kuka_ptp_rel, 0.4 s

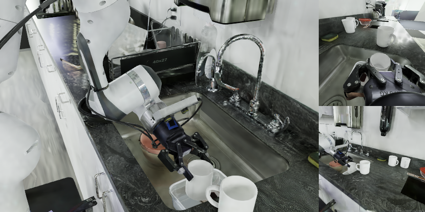R joints 37 25 -11 -133 -65 113 -27, 468 1 165, 21 -88 -43, -97 -24 0, 70. Camera 86 -514 727, 39 77 -50, 89 -45 0

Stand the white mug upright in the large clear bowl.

PTP_REL {A1 -0.55, A2 4.99, A3 -0.19, A4 0.24, A5 -1.84, A6 2.75, A7 4.33}
GRIP(29.5)
